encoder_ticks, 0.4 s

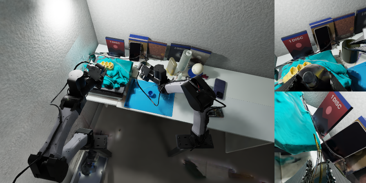R joints 33 114 57 43 -10 -37, 446 4 130, 72 64 -25, 65 -51 55, 20. L joints -10 50 44 -11 16 18, 311 204 290, 85 -44 -28, -51 -84 -22, 31. Camera -160 31 946, 47 -1 -88, -1 -100 0
2418,3346,2695,2532,1940,1626,20,1932,2612,2546,1925,2230,2249,31

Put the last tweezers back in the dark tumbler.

2405,3151,2566,2407,1959,1688,32,1932,2612,2546,1925,2230,2249,28
